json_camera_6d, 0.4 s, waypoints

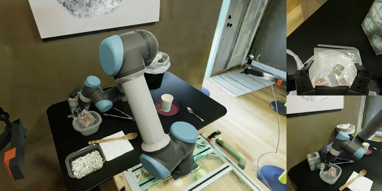R -402 106 1072, -48 62 62, 29 -55 78, 57. Camera 852, 1 -81 -58
{"arm": {"position": [-0.402, 0.106, 1.072], "rotation": [-0.827, -0.555, -0.088, 0.288, -0.553, 0.782], "gripper": 0.057}}

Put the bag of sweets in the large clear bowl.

{"arm": {"position": [-0.402, 0.125, 1.086], "rotation": [-0.828, -0.554, -0.087, 0.287, -0.552, 0.783], "gripper": 0.017}}
